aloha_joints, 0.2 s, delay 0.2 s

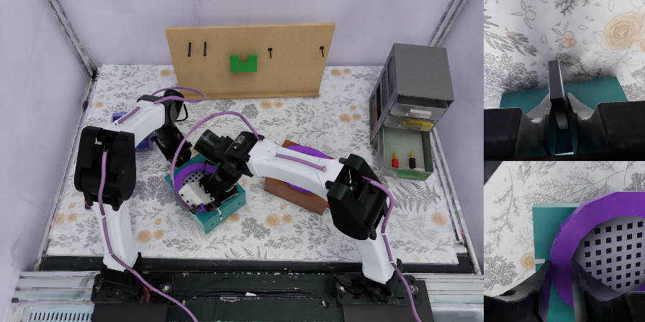R joints 57 117 97 -53 -28 -72, 201 104 106, -26 48 -84, 74 66 15, 20. L joints -12 116 83 -54 1 -47, 347 207 41, 4 -3 -100, 57 -82 5, 13. Camera -173 12 972, 50 2 -87, 1 -100 -2
[-0.207, 2.018, 1.441, -0.949, 0.020, -0.819, 0.14, 0.997, 2.048, 1.692, -0.918, -0.492, -1.264, 0.23]

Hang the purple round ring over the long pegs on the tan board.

[-0.208, 2.027, 1.459, -0.966, 0.017, -0.838, 0.00, 0.999, 2.052, 1.715, -0.948, -0.474, -1.254, 0.00]
